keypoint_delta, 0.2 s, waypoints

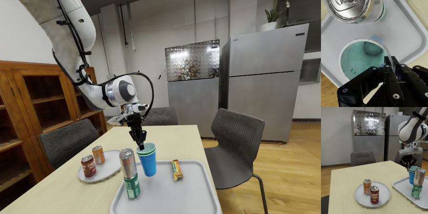R -127 316 516, 14 98 -15, -67 21 71, 7. Camera 482, -2 24 97, 99 10 0

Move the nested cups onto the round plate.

R495495505503499497497501503
